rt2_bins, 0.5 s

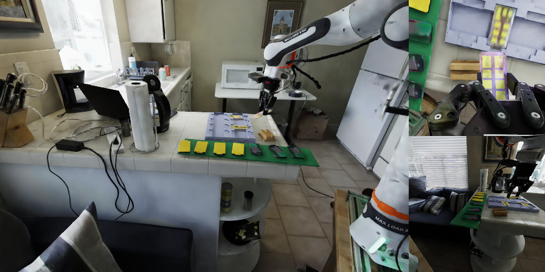R 519 -258 115, 9 13 -99, 66 -75 -4, 48. Camera 225 698 460, 50 -74 -45, -83 -56 1

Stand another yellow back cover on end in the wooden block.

0 117 137 136 86 188 133 233
